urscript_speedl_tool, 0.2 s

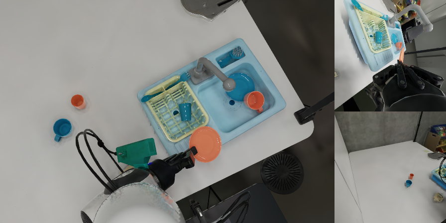R 67 907 115, 65 56 51, 64 -77 4, 2. Camera 1097, 0 97 24, 100 0 0

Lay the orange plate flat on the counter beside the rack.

speedl(in_tool([0.003, -0.059, 0.039, -0.12, -0.22, -0.58]), a=5)
rq_move(255)
